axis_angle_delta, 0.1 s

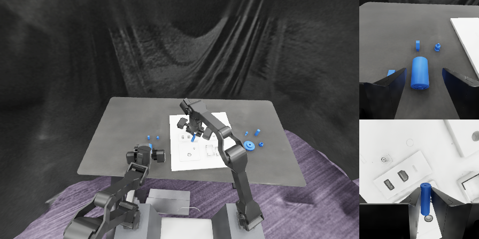R 402 -45 81, 8 -5 -100, -47 -88 0, 12. L 316 208 67, 84 6 -55, 7 -100 -1, 50. Camera -90 22 844, 62 2 -78, 0 -100 -2

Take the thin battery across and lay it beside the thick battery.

right position: 0.0 0.0 0.0; gripper: 0.7
left position: 1.2 -3.7 0.7; rotation: 0.00 -0.26 -0.97 6.2; gripper: 5.1
